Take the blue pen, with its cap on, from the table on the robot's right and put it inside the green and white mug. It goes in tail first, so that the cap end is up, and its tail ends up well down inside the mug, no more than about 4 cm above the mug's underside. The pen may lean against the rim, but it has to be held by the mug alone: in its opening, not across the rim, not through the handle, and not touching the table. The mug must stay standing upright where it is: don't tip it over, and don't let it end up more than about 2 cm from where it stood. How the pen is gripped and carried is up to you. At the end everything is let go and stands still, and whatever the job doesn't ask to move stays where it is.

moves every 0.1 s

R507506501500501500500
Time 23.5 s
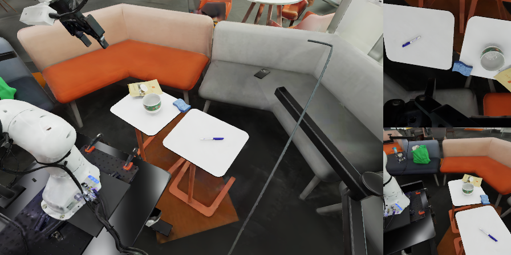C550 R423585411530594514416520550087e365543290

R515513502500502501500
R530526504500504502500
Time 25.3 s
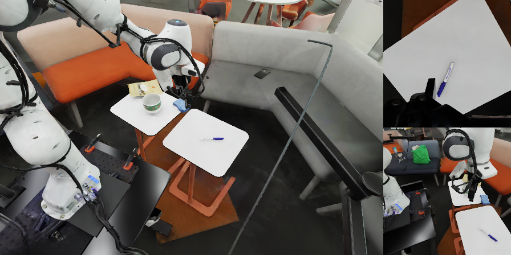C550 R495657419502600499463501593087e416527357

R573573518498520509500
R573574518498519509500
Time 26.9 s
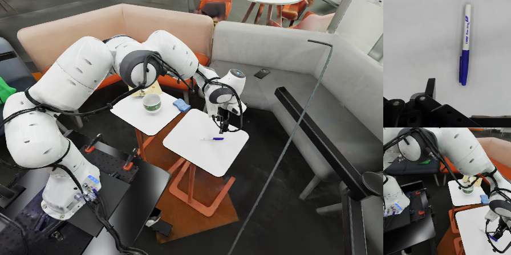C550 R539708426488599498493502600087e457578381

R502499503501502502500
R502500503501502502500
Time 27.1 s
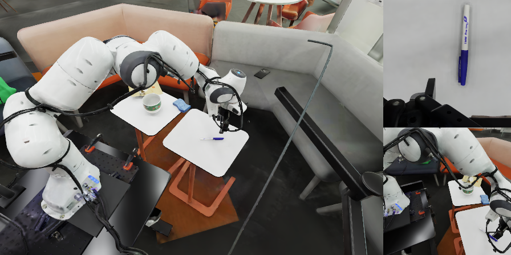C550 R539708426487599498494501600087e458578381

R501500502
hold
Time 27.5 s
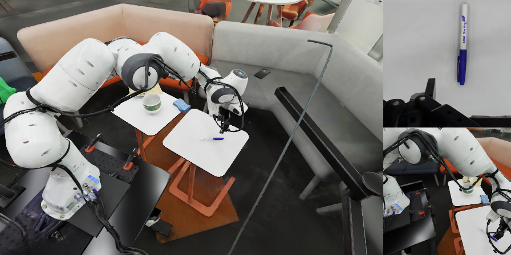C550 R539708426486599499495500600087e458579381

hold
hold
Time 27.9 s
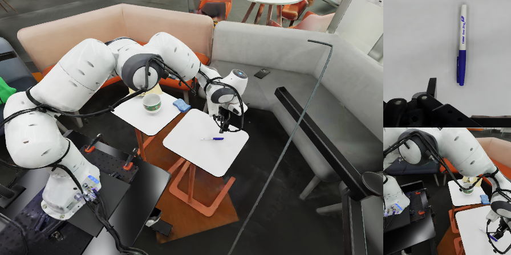C550 R539708427485599499495500600080e458580381

R505536499500500500460
R507551500500500499470
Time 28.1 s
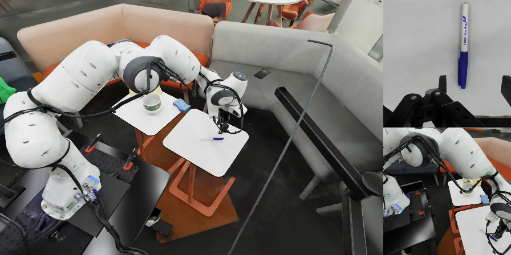C550 R539713426485599498495501600060e459583381

R508556501500500499480
R508556502501500498490
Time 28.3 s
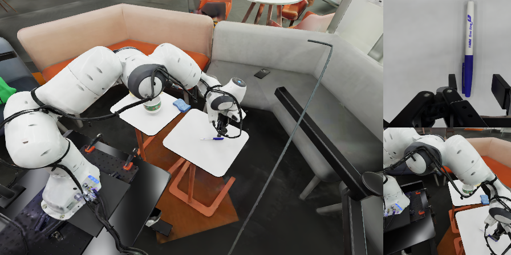C550 R539721425484599498495502600045e460589381

R509546503
R509535504501500497500
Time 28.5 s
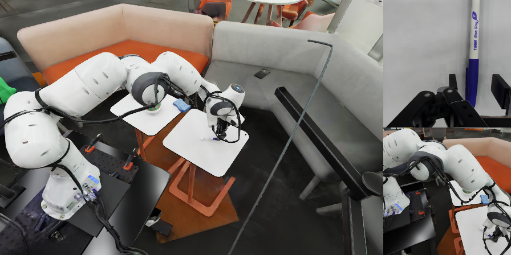C550 R538728425484599498496502600044e461595382

R509522505501500497500
R509513505501500497500
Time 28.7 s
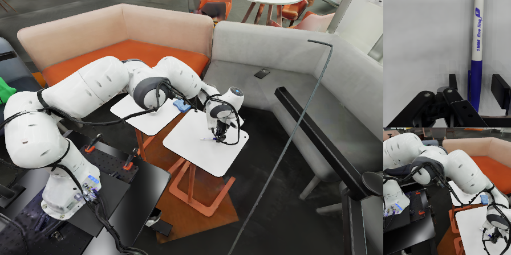C550 R539731425484599498496502600044e461599382

R509506505
R508503503
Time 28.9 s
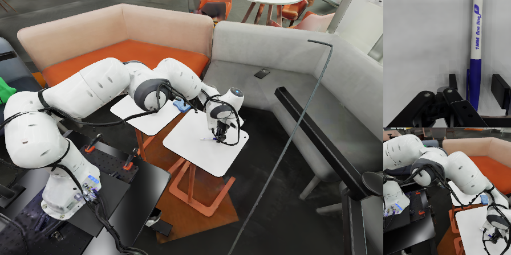C550 R539732426484599498496501600044e462600382

R506501502
R505501501
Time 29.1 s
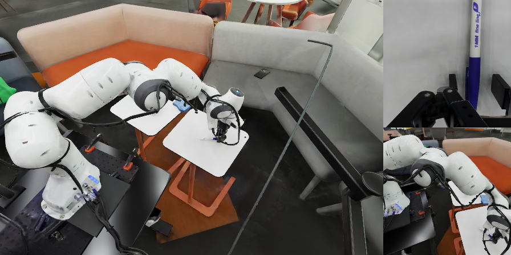C550 R540732426485599498496501600044e462600382

R504501501
R504502501
R504502501
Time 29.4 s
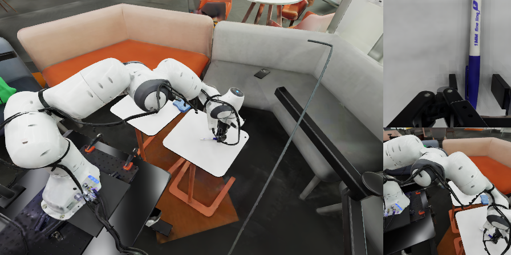C550 R540732426485599498496501600044e462600382

R503502501
R502501500
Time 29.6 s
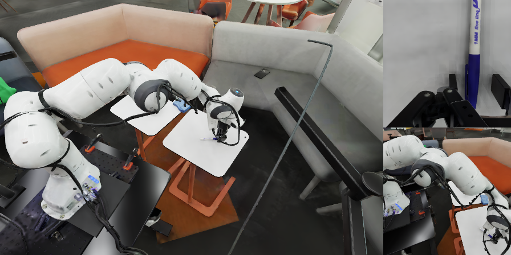C550 R541733426486599499496501600044e462601382

hold
hold
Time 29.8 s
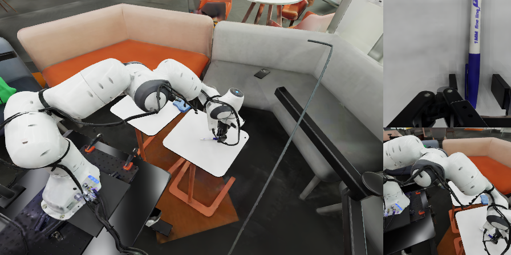C550 R541733426486599499496501600044e462601382

hold
hold
R500500500500500500460
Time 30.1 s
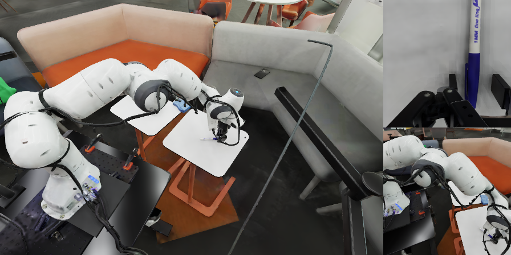C550 R541733426486599499496501600043e462601382

R499500500500500500460
R499500500500500500460
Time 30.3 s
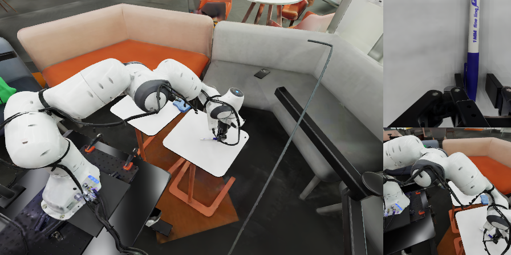C550 R541732427486599499496500600027e462601382

R499500499500500501468
R499501498500500501478
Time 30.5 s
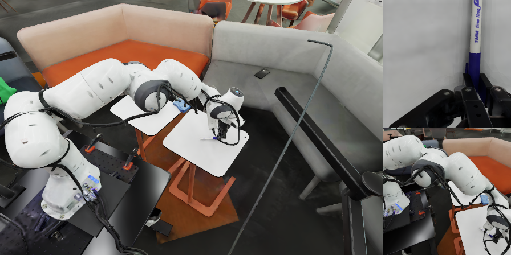C550 R541732427486599499496500600013e462601382

R499501498500500501487
R498494499500500501487
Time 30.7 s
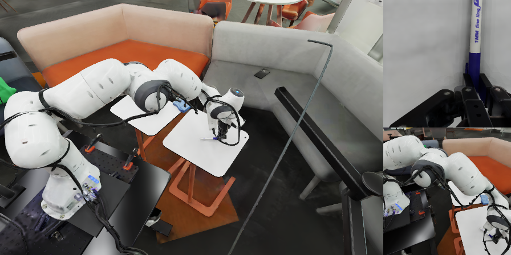C550 R541732427486599499496500600012e462601381

R497487500500500501487
R492470503
R487454507500500500490
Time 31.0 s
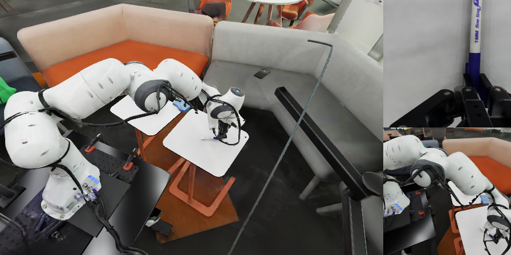C550 R542731427487599500496500600012e462599382

R470436517499500498490
R453425525499500495490
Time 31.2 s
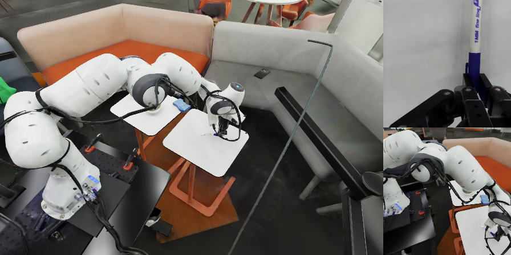C550 R541724431488599501496499600012e460593383

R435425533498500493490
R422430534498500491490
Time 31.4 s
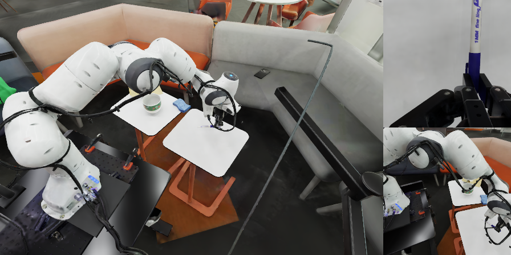C550 R534714439492600502496497600010e455582386

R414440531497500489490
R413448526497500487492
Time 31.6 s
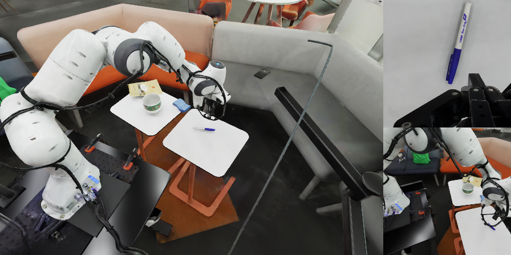C550 R523707448497600502495497600000e448572390

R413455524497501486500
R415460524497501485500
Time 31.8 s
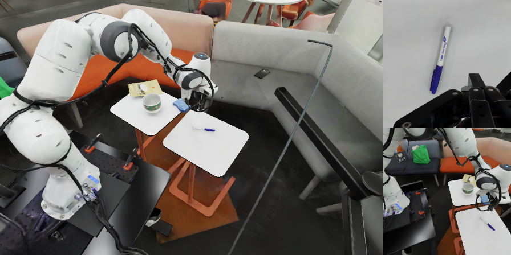C550 R511702455504600502495498600000e439564393

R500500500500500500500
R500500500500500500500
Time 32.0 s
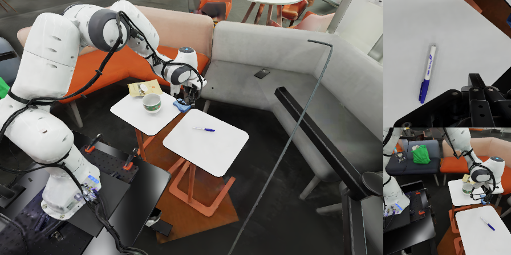C550 R503699460508600501494499600000e433561395

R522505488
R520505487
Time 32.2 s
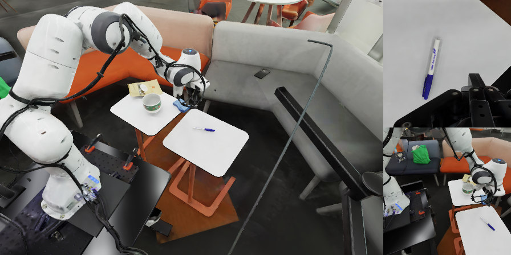C550 R508700457508600502495499600000e435562395

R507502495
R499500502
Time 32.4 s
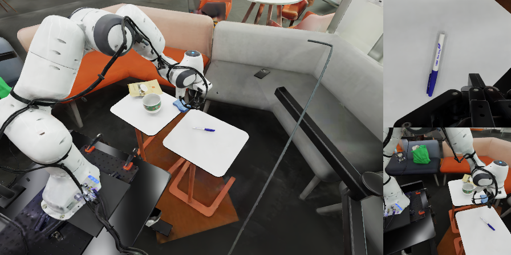C550 R509701456507600502496499600000e437562394

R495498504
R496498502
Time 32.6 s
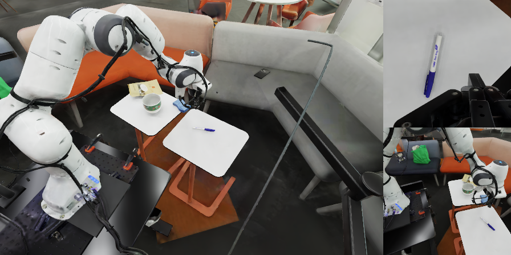C550 R509701457507600502495498600000e437562394

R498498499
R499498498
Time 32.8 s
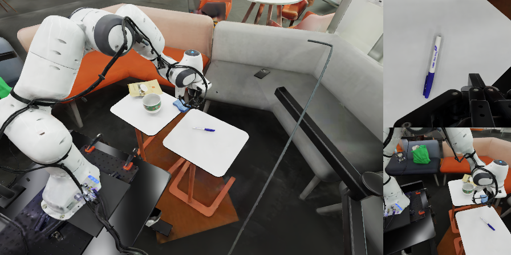C550 R508701457507600502495499600000e437562394

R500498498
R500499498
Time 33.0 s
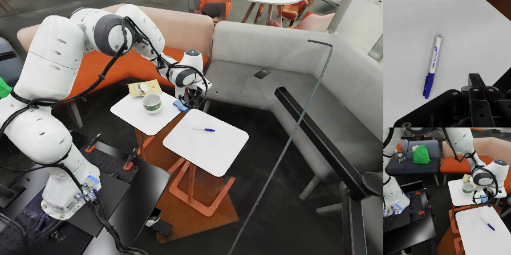C550 R508701457506600502494499600000e437562394

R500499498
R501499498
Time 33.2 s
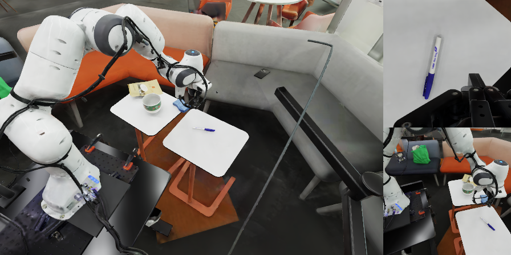C550 R508701457506600502494499600000e437562394

R507504494500501501540
R513509490500503503540
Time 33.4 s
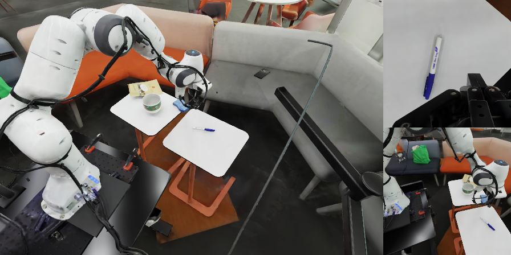C550 R509701457505600502495499600007e437563394

R525520483500506506540
R534531479500509510533
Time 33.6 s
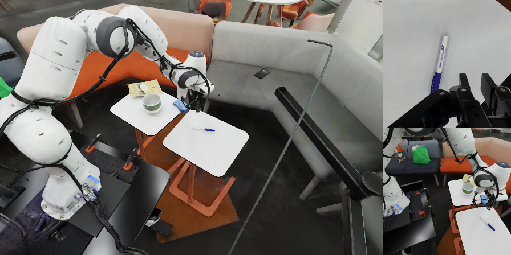C550 R511702453502600501498499600026e440564393

R539541479500512513523
R541547481501513514514
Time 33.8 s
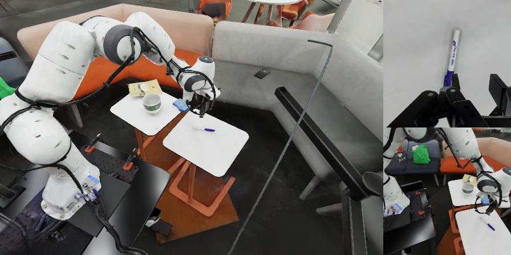C550 R516707448495600500504500600042e445569391

R540552485501513513505
R538556489501512512500
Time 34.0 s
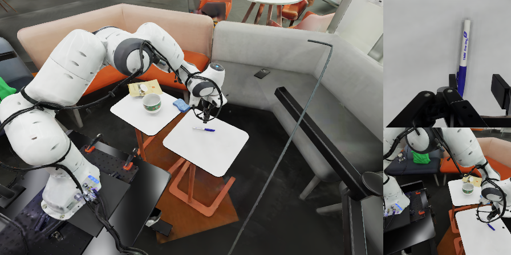C550 R522713444488599500511501599044e450577390

R530555495501508508500
R525554500502504504500
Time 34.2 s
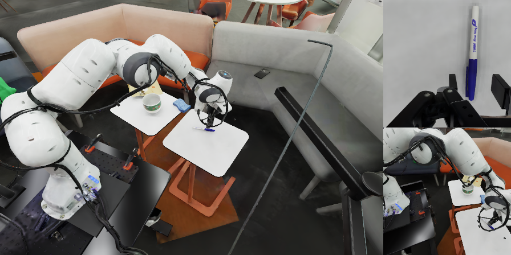C550 R526720441484599501515502599044e455585388

R517546505
R510538508
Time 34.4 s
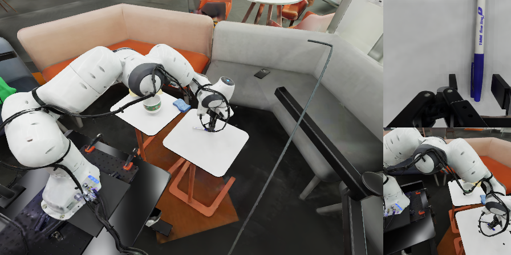C550 R528727440483598501515501599044e457592388

R506527509
R505518509
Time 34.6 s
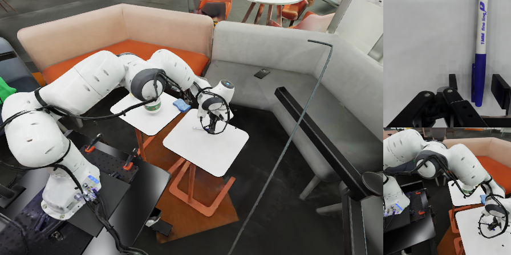C550 R528730441483598501515501599044e457596388

R504510507
R504506505
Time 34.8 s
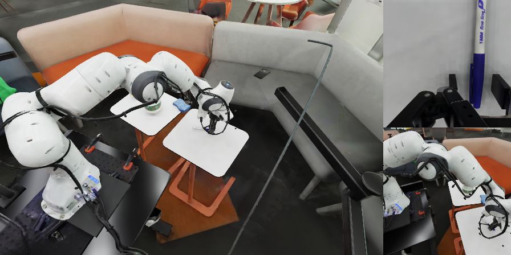C550 R529731441483599502515501599044e457598388

R503504504
R502504503
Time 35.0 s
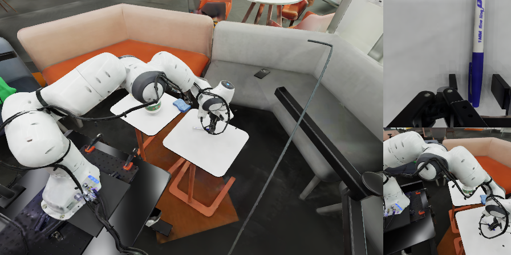C550 R529731442483599502515501599044e457598388

R502505503
R501505503
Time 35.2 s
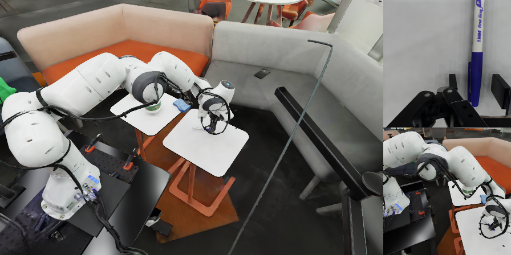C550 R529731442483599502515501599044e457598388

R501505502
R501504501
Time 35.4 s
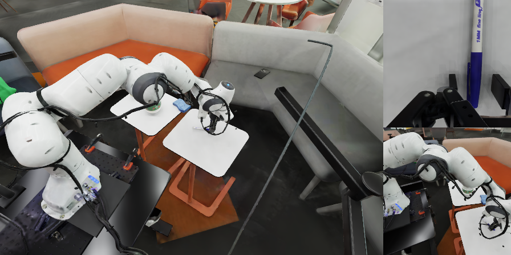C550 R529732442483598503515500599044e457599388

R501502501
hold
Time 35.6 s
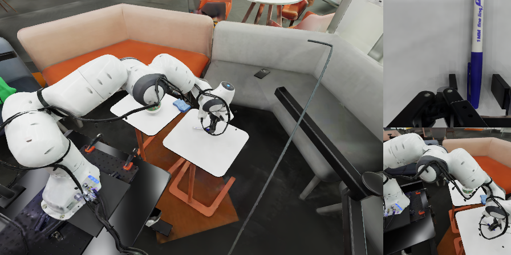C550 R529733442483598503515500599044e458600387

hold
hold
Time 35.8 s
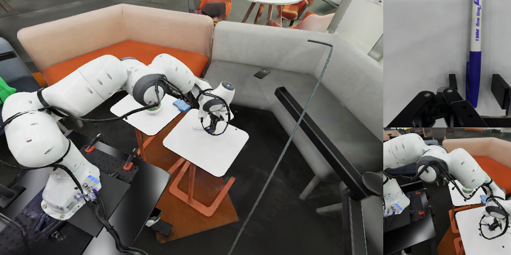C550 R530733443483598503516500599044e458600387

hold
hold
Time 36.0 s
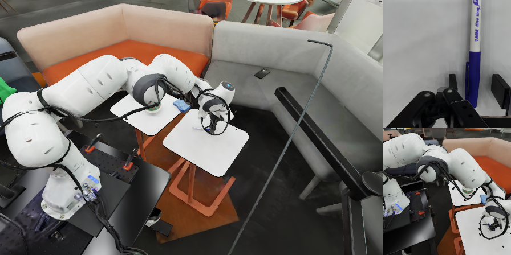C550 R530733443483598503516500599044e458600387

hold
R500500499499500500460
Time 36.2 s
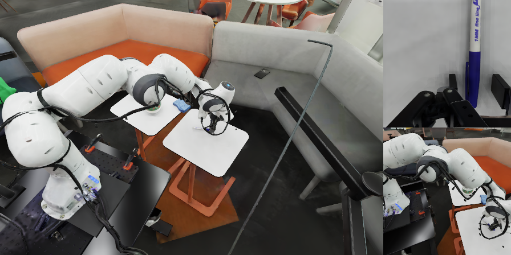C550 R530733443483598503516500599043e458600387

R500500499499500500460
R500501499499500500460
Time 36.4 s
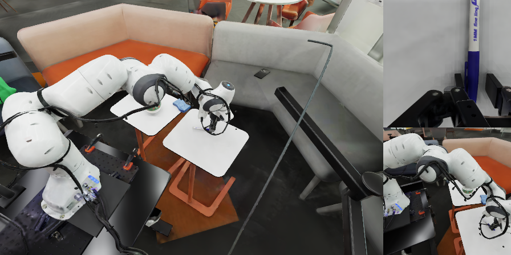C550 R530732443483598503517500599027e458600387

R499502499499500500468
R499503498499500500478
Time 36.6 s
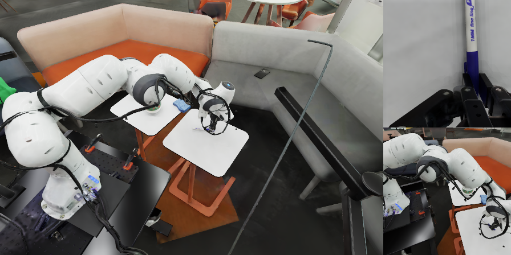C550 R530732443483598503517500599013e458600387

R499503498499499500486
R499503498499499500487
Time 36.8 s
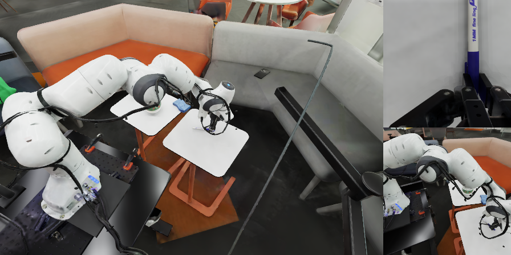C550 R530732443483598503517500599013e458600387

R499503498499499500487
R499503498499500500487
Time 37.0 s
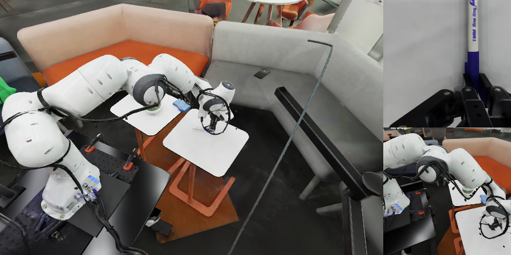C550 R530732443483598503517500599013e458600387

R499503498
R499503498
R499503498
R499503498
R499503498
R499503498
R499503498
R499503498
R499503498
R499503498
R499497499
R499490499
R494473501
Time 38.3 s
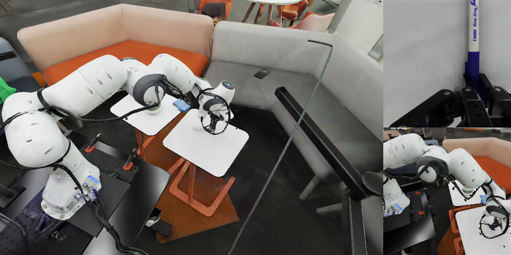C550 R530732443483598503517500599013e457600388

R490456503499499499490
R477435511499500496490
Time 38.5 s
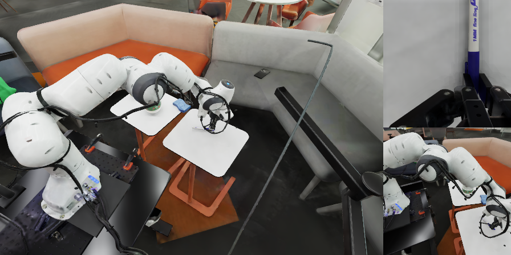C550 R529730444483599502516501599013e457597388

R465416518499500493490
R449411524498500489490
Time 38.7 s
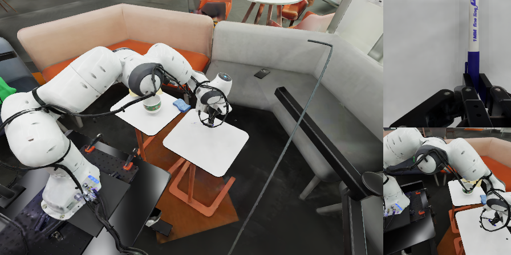C550 R526722448486599502516501599013e454589390

R435413525498500487490
R424424524498500486490
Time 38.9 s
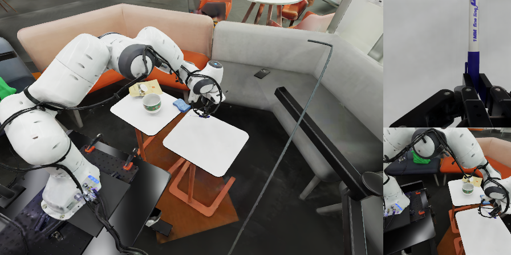C550 R518711455493600500515501599012e447578394

R418434522498501485490
R417444520498501484490
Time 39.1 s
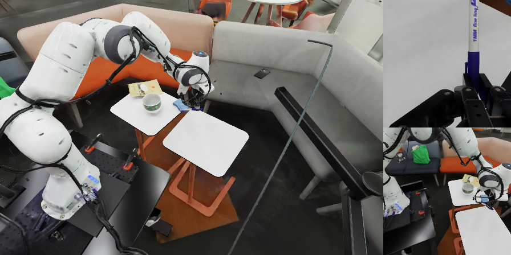C550 R507704461500600498515502599012e437568397

R418450520498501483490
R418457522499501483490
